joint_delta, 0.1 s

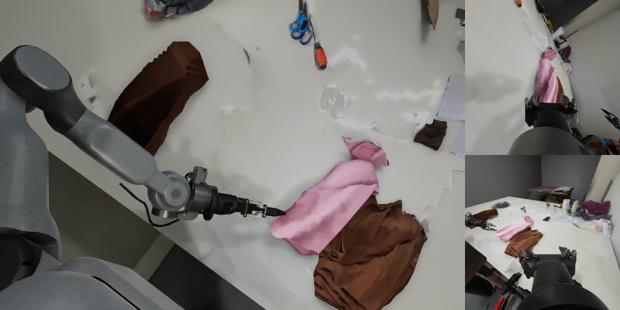R joints 54 -41 -66 94 37 -25 -78, 297 -578 266, 70 39 -60, 48 -87 0, 89. L joints 155 43 -72 -119 -142 -25 8, 385 -33 97, 49 -76 -42, -7 -52 85, 76. Camera 148 -59 985, 32 21 -92, 56 -83 0

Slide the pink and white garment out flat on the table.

L513524490517489493498501
